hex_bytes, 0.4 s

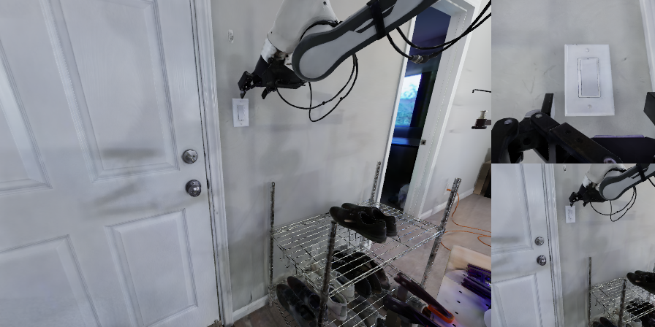R 28 -77 702, -36 57 74, -90 0 -43, 88. Camera 475, -1 26 96, 100 3 0

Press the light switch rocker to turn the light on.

7F7801801800800800008
